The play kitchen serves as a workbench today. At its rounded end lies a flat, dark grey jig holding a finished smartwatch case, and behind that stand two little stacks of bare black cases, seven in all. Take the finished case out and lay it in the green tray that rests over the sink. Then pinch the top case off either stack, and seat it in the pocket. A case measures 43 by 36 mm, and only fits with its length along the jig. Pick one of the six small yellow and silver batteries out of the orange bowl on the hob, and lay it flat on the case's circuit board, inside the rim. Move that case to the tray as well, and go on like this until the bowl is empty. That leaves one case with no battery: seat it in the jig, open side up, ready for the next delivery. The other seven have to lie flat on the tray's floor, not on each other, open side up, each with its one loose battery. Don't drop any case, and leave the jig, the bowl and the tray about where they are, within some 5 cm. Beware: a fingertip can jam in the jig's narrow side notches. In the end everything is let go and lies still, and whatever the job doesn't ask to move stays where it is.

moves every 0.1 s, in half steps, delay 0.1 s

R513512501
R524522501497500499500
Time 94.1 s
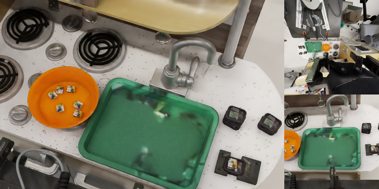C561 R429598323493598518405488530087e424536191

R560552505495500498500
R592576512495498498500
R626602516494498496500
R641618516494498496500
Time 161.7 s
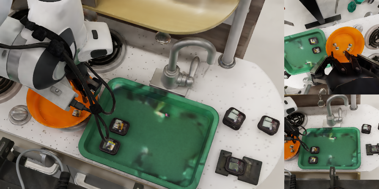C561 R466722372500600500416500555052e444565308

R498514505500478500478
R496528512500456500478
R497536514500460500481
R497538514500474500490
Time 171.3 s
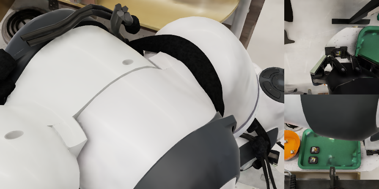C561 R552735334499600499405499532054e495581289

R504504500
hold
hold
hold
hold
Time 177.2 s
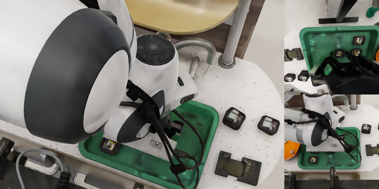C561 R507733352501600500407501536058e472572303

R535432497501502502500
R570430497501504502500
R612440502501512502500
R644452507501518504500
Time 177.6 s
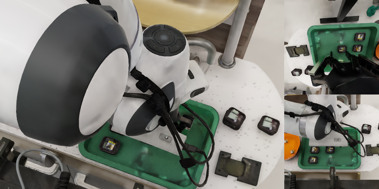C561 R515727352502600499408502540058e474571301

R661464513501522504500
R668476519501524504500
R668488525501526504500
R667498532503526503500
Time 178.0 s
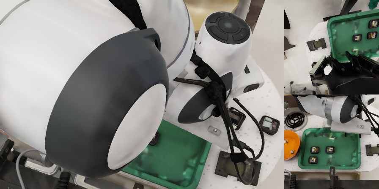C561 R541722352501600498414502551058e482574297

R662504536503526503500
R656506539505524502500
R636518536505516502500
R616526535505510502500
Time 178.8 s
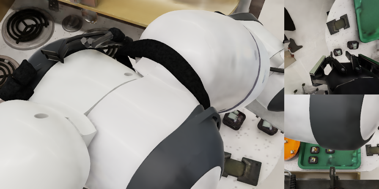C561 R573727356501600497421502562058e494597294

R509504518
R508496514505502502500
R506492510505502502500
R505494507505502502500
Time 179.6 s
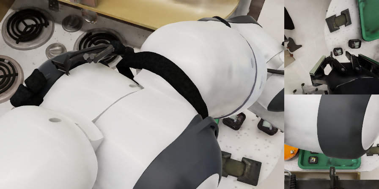C561 R574728357501600498421502562057e495601294

R501494504503502503500
R501496504503502503500
R497498503
R496500506
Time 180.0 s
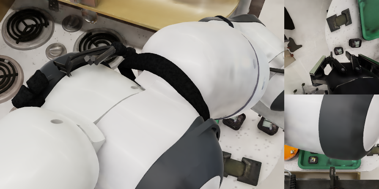C561 R575727357501600498422502562057e495601294

R494500507
R493500505
R497500503
hold
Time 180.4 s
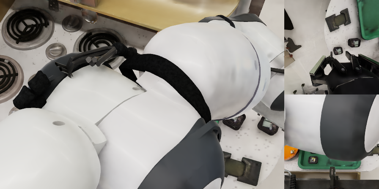C561 R574727358500600499422501563057e495601294

hold
hold
R502504499500472500500
R503506503500442500500
R503514503500448500500
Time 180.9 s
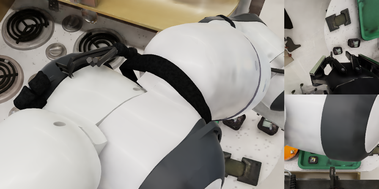C561 R574728359499600500415499552057e496602293

R508522499499464498500
R507526495499482496500
R506530493497488497500
R504524494497492497500
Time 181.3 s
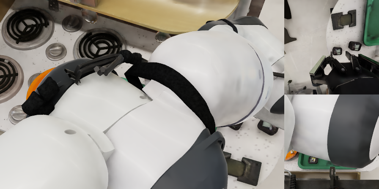C561 R573730358498600501411498545057e496604292

R505520496498492494500
R507512495498492494500
R509506496498494494500
R510502498498494494500
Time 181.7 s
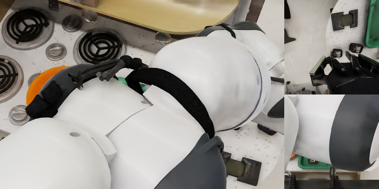C561 R573733358497600501410497544057e496606292

R512500498498494494500
R510502498498494494500
R510502498498494494500
R508502499498496494500
R506502500
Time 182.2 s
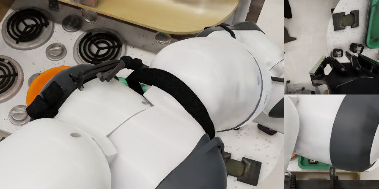C561 R574733357499600500409499542057e496606292

R504502500
hold
hold
hold
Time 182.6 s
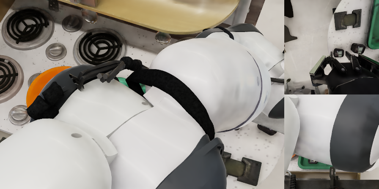C561 R574733358500600500409500541057e496606292

hold
hold
R498500501500500500477
R498500501500500500477
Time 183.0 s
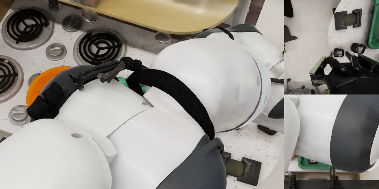C561 R574733358500600500409500541055e496606292

R498500501500500500480
R499500498500500500489
R496494495500500500493
R492490490500500500493
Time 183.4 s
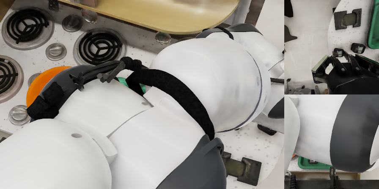C561 R574733358500600500409500541043e496606292

R489478489500500500493
R489466489
R483454483
R478446481
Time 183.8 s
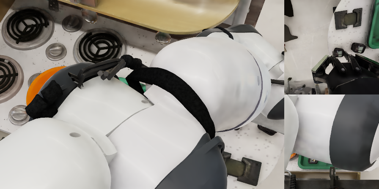C561 R575731358501600501409501542043e496603292

R451444450497496503490
R423446422497490503490
R396456390497484503490
R373462369496478506490
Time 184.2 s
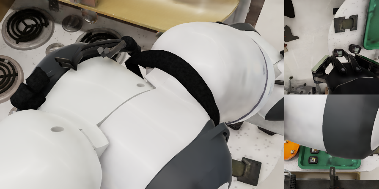C561 R569727351502600501408502539043e495591291

R375476370496480506490
R383486380498484505490
R414494409500488504490
R441500435499492503490
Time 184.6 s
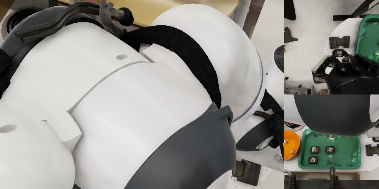C561 R555729337501600500406501533043e494580290

R465496460499494503490
R482490475
R490486485
R494484485
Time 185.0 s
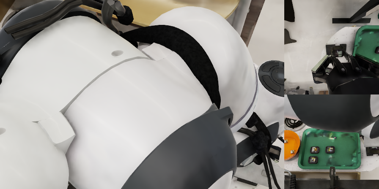C561 R553730335501600499405501533043e494578289

R496484484
R496486484
R496486484
R497486486
R498488488
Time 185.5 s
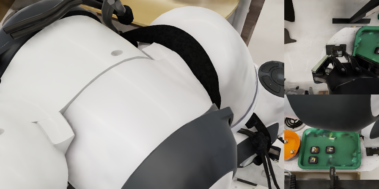C561 R552730334500600499405501532043e494577289

R496488491
R496490491
R498492494
R497496499
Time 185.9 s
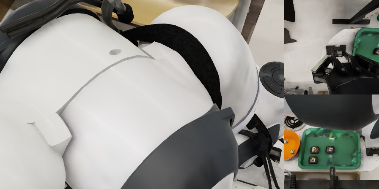C561 R552729333500600499405500531043e493576288

hold
hold
hold
hold
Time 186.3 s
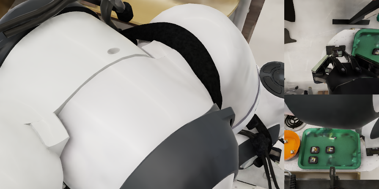C561 R552728333500600499405500531043e493575288

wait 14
R505512502
R510522505
R510530505
R508534505
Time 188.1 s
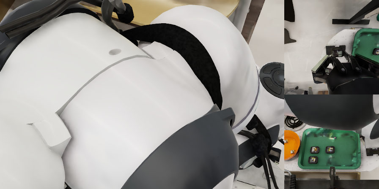C561 R552730333500600499405500531043e494577289

R505530502
R502524499
R500516500
R500512500
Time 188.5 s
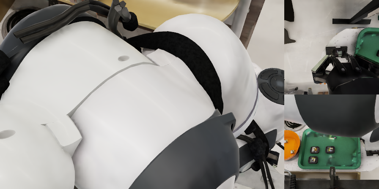C561 R552734333500600499405500531043e494580289

R501506502
R501506502
R501506502
R501506502
R501506502
R501506502
R500506500
R500504500
hold
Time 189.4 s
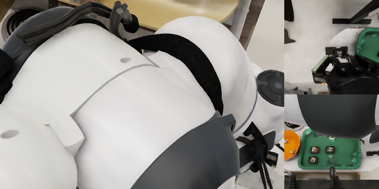C561 R552735333500600499405500531043e495580289

hold
hold
R500500500500500500514
R502502499500500500510
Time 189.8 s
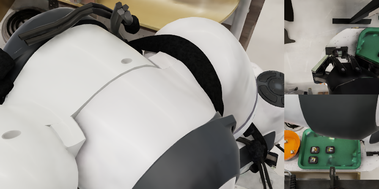C561 R552735333500600499405500531046e495581289

R497496497500500500510
R493490492
R493478494
R491466493
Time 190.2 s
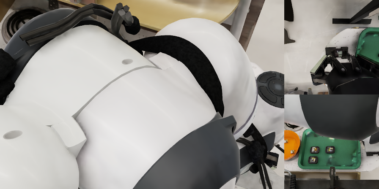C561 R552735333500600500405500531052e495580289

R486452497
R478438498
R434428512
R392424526
R345430542498500501489
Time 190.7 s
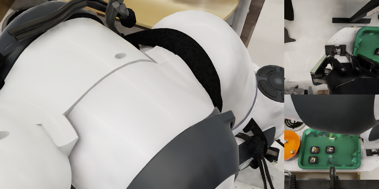C561 R549730336500600501405500530052e491576290

R316438551498500501489
R304446552496502500491
R304450547
R311450544497504499500
